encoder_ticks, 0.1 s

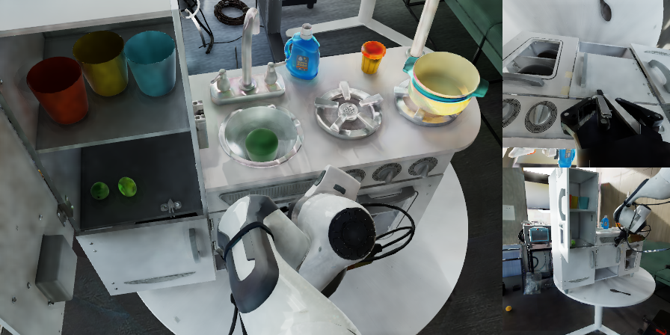R joints -1 4 -24 -129 47 167 -59, 585 -298 355, 61 -13 -79, 17 98 -3, 1. Camera 151 -1 1200, 54 -25 -81, -44 -90 -1
2034,2091,1775,579,2577,3953,1375,1

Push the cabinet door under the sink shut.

2029,2104,1776,595,2605,3930,1361,0
